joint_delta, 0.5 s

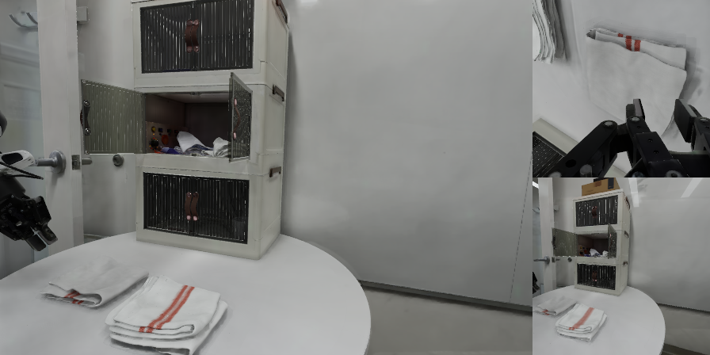R joints 25 38 7 -114 -54 130 73, 525 200 120, 21 -54 -82, 3 84 -54, 34. Camera 39 -379 351, 98 15 -11, 16 -99 4

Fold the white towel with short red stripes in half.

R551591470594466450546495
